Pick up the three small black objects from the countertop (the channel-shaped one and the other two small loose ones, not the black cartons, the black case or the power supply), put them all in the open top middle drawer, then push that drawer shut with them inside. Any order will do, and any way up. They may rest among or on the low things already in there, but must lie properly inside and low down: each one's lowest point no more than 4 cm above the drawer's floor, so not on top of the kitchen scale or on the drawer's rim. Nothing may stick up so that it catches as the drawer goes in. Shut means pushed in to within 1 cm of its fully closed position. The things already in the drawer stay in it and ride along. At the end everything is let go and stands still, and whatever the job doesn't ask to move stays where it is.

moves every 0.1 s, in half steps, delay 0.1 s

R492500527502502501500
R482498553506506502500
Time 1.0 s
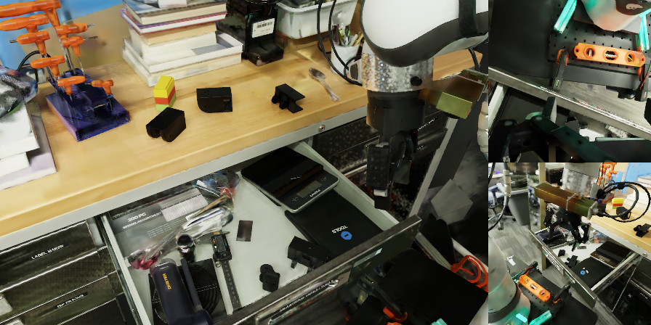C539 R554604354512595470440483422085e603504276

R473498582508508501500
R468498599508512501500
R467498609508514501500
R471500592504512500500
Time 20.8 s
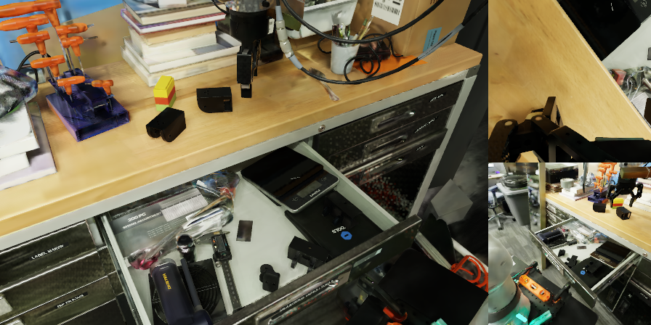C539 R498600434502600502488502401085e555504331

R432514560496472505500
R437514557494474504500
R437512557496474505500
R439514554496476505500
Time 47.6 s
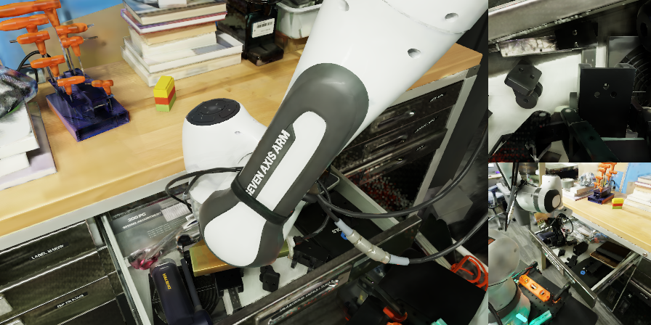C539 R489651352502600499403502476045e556499315

R493510508502496505513
R493508508502496505507
R493506508502496505500
R495508507
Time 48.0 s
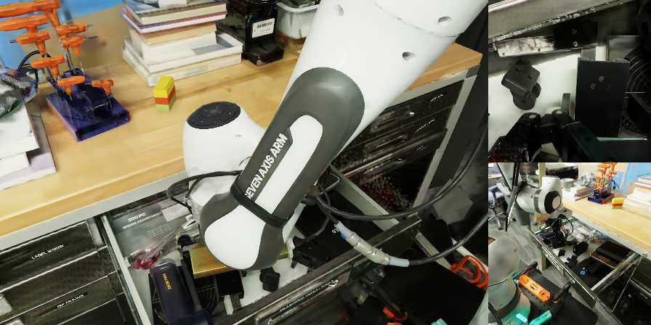C539 R488652352501600500403501476058e554500315

R500506504
R501504503
hold
hold
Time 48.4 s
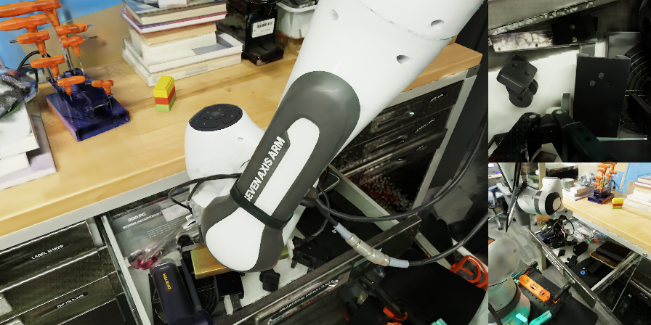C539 R488653353500600500403500475058e554500316

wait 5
R503470499
R501442498
R504398491
R510360478
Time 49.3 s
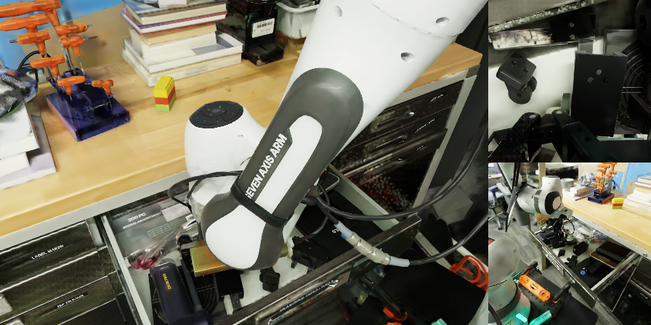C539 R488649353499600501403499474058e558499313

R515372450499494497500
R520398424499488497500
R527434401497482497500
R528464415497486497500
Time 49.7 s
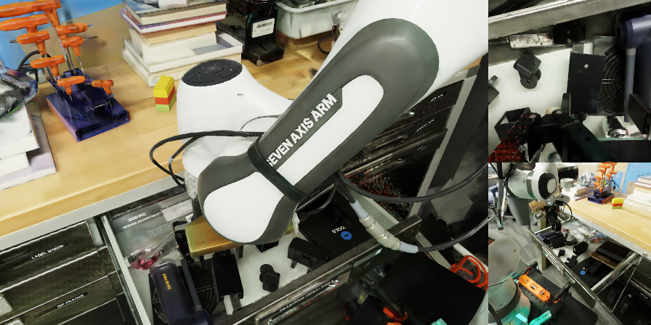C539 R488633347499600502405500469058e571496305

R527480412496486499500
R526486409494486498500
R527490397494484498500
R521488412494486498500
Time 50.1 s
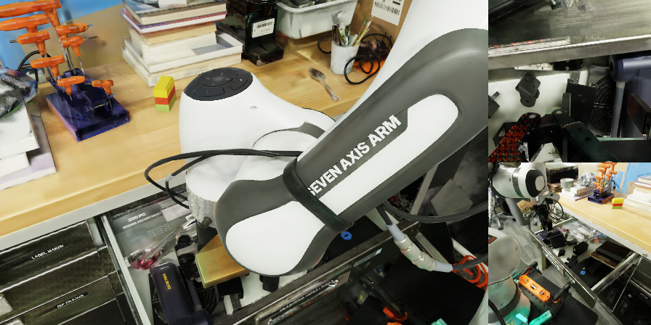C539 R490632335499600502408500460058e578495300

R523498412494486498500
R523510410494484498500
R523518410494484498500
R518542425496490499460
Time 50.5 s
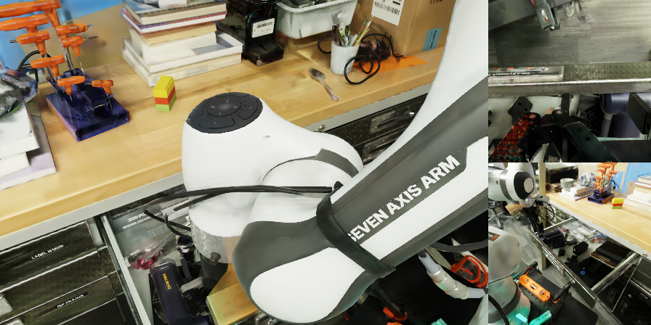C539 R493634323500600501412501452058e581496298

R509564448497494501460
R504564467497500501460
R494570487497504501460
R483572504500506500464
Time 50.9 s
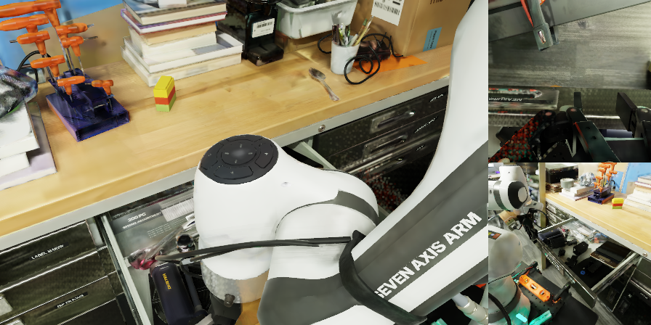C539 R495642318499600502415500448028e577496299

R471554525506506502472
R464538544511506504481
R451520561514506508490
R442510574515506510500
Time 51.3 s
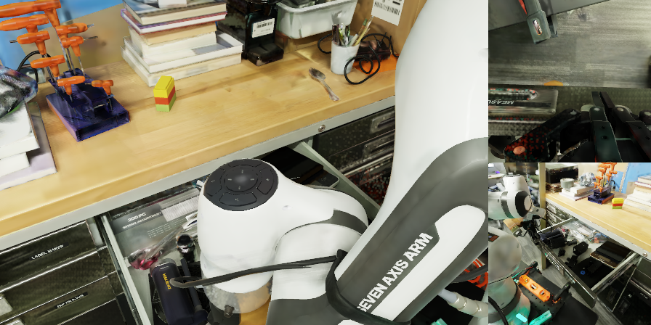C539 R493648322497600507415501448000e568496303

R445504565512506509500
R442502574512508509500
R438502577514506509500
R443504570514506509500
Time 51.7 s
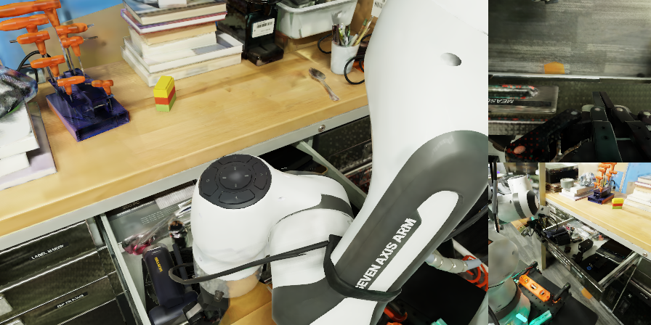C539 R487648333492599515415500448000e563497307

R439506575514506509500
R437508581515506510500
R440508578514506509500
R437508585515508512500
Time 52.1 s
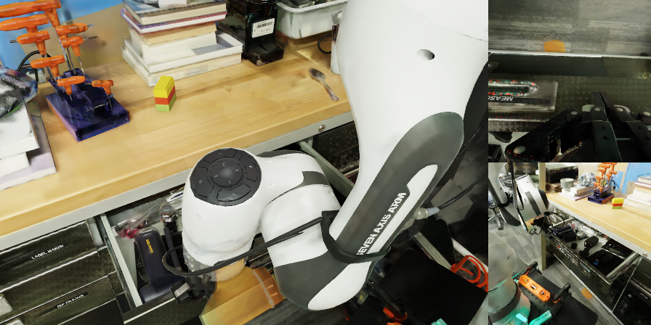C539 R480647345486596524415501448000e557499313

R435508591515506512500
R437508587515506512500
R435508591515506512500
R434506595517506513500
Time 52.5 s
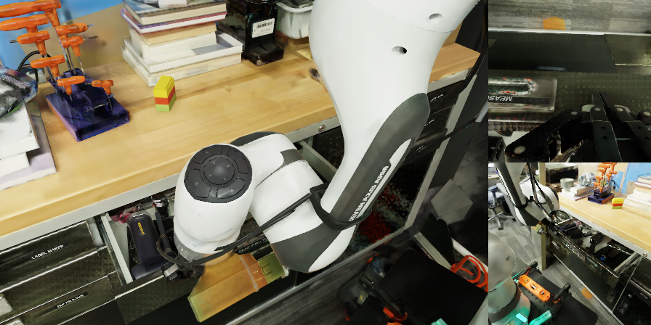C539 R473648356481593531415501448000e552501319

R436506589515506510500
R435506593517506511500
R433506596519506512500
R437506592519506512500
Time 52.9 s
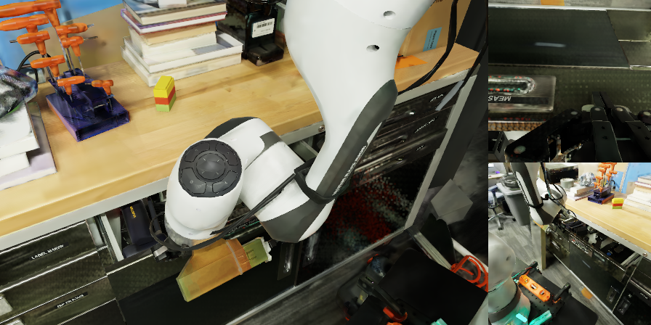C539 R467648365477590537415500448000e548504323

R435506597519506512500
R434504599520506510500
R448504581516506508500
R450504575513506505500
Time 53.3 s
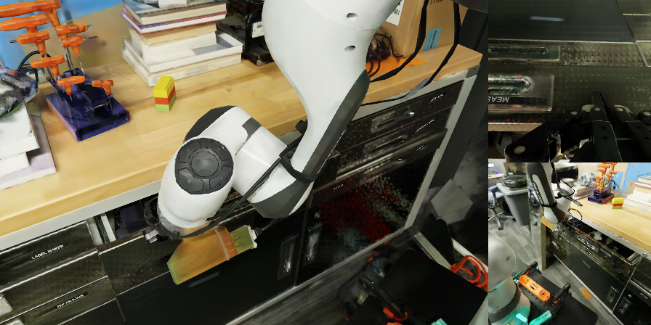C539 R460648377473586543415499448000e543507328

R455504573509506504500
R465502559508506501500
R467502558506504500500
R470502555506504500500
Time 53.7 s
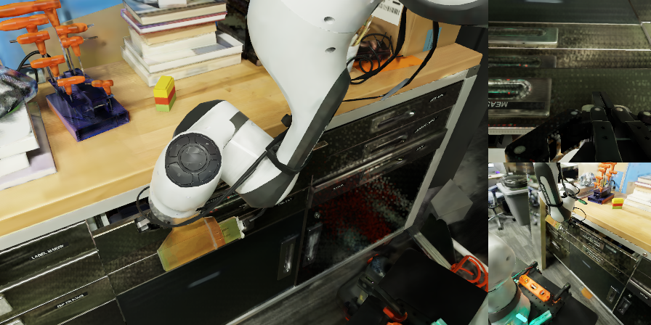C539 R456648383472585545414499449000e541510331

R471502553504504500500
R476502546
R478504541
R479504537
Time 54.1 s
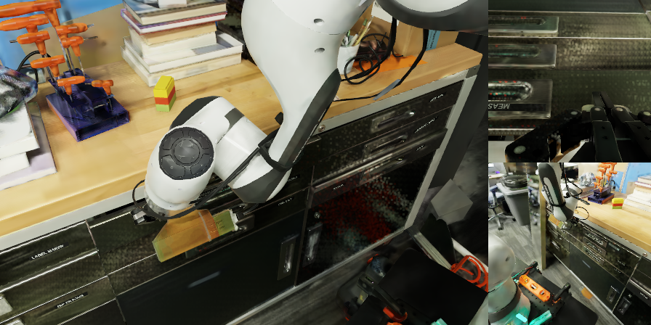C539 R454648387472584546414499449000e540511332

R479502537
R479502537
R480502535
R482502531
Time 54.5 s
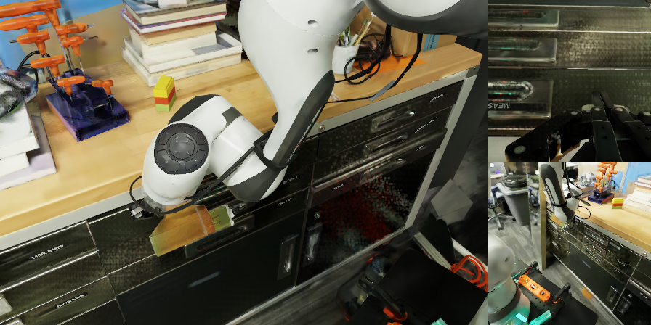C539 R452648390472584546414499450000e539512334

R484502526
R486502520
R488502519
R489502517
